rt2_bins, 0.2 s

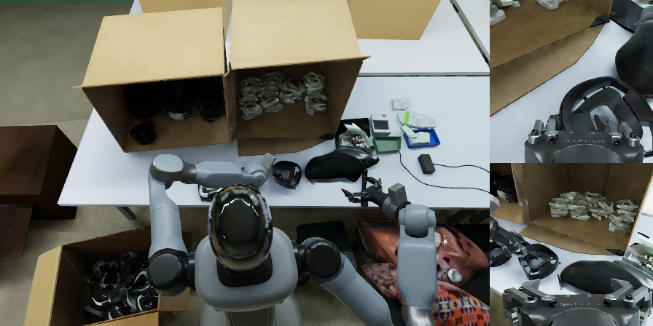R 306 -451 259, 76 30 -57, 38 -92 3, 103. L 521 -215 48, 47 -47 -75, -71 -71 0, 51. Camera -189 -1 1303, 52 -4 -85, -11 -99 -2

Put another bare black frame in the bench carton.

0 128 128 128 128 128 128 0 134 144 146 128 129 134 177
